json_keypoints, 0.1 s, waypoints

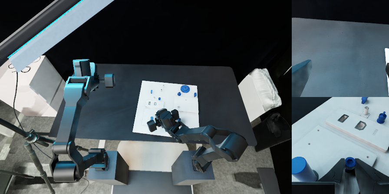R 268 -50 34, 74 36 -56, 44 -90 0, 9. L 352 252 284, 78 0 -63, 0 -100 0, 86. Camera -134 4 867, 54 2 -84, 0 -100 -2
{"right": {"points": [178.9, -93.3, 101.3, 261.4, -36.7, 33.5, 274.2, -62.7, 33.6]}, "left": {"points": [258.7, 251.3, 359.8, 352.1, 198.9, 284.0, 351.7, 304.7, 284.2]}}

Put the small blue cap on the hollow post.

{"right": {"points": [178.6, -92.6, 101.8, 257.9, -29.9, 33.5, 277.4, -69.5, 34.0]}, "left": {"points": [258.6, 251.5, 360.1, 352.0, 199.1, 284.5, 351.6, 304.9, 284.7]}}
